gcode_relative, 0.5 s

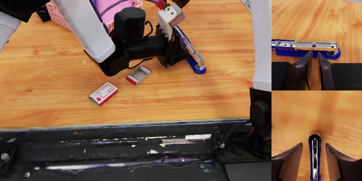R 507 -186 54, 48 11 -87, 21 -98 0, 47. L 287 -203 40, 27 -96 -9, -96 -27 1, 8. Camera -218 -27 437, 68 -4 -74, -6 -100 0

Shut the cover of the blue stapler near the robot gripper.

T1 G91 G1 X0.2 Y0.9 Z-0.1 A-0.1 B0.2 C0.0 S46.7
T2 G91 G1 X-0.7 Y0.1 Z-0.1 A0.3 B0.1 C0.0 S7.6
